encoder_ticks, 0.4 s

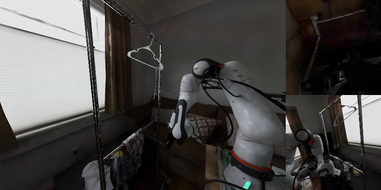R joints -13 29 4 -155 9 194 -7, 414 -86 250, 18 -5 -98, 21 98 -1, 6. Camera 193 594 831, 59 -79 -18, -80 -60 1
1898,2376,2093,289,2147,4257,1970,6

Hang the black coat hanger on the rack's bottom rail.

1873,2508,2110,357,2130,4357,1966,0
